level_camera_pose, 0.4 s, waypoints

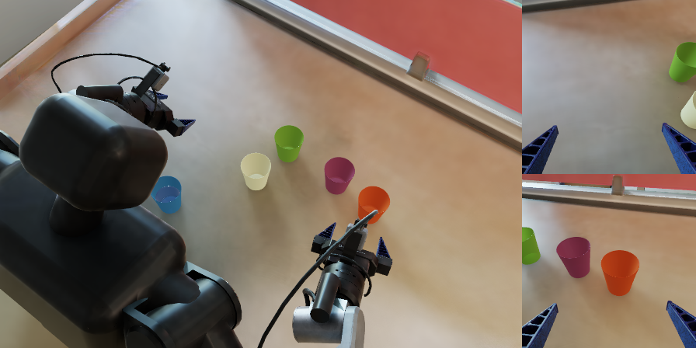R 212 1126 512, 31 38 87, 94 0 -33, 103. L -206 1091 833, 57 60 57, 70 0 -71, 103. Camera 1300, 0 86 51, 100 0 0
R553781378531538587594500467103 L448773458557560557570500429103

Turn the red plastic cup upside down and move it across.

R568804406527567569593500463103
